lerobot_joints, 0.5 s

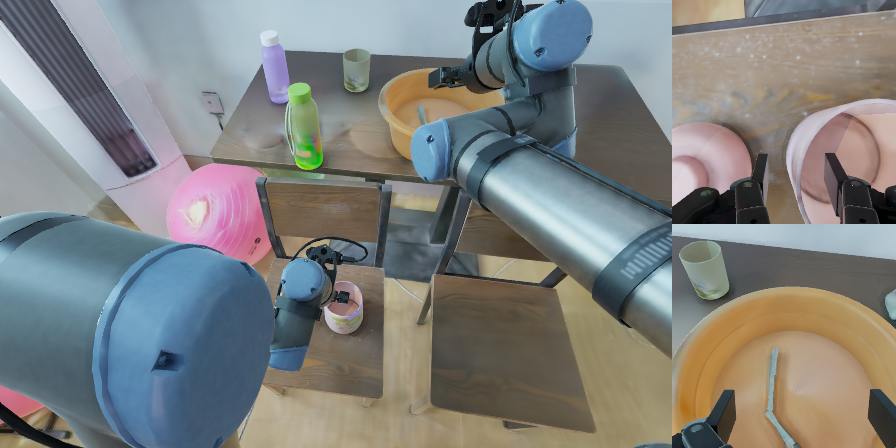R joints -67 -100 -96 -25 78 10, 726 -193 539, 76 10 -64, 13 -99 0, 87. L joints -102 -113 -141 2 91 -5, 415 80 115, 31 -4 -95, -15 -99 0, 40. Camera 74 -9 923, 58 8 -81, 9 -100 -4
{"right_j1.pos": -66.6, "right_j2.pos": -99.7, "right_j3.pos": -96.2, "right_j4.pos": -25.2, "right_j5.pos": 78.0, "right_j6.pos": 9.7, "right_grip.pos": 99, "left_j1.pos": -102.1, "left_j2.pos": -113.1, "left_j3.pos": -140.7, "left_j4.pos": 1.9, "left_j5.pos": 91.4, "left_j6.pos": -4.6, "left_grip.pos": 46}

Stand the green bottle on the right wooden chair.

{"right_j1.pos": -66.6, "right_j2.pos": -99.7, "right_j3.pos": -96.2, "right_j4.pos": -25.2, "right_j5.pos": 78.0, "right_j6.pos": 9.7, "right_grip.pos": 100, "left_j1.pos": -102.3, "left_j2.pos": -104.6, "left_j3.pos": -140.1, "left_j4.pos": -7.1, "left_j5.pos": 91.5, "left_j6.pos": -4.7, "left_grip.pos": 45}
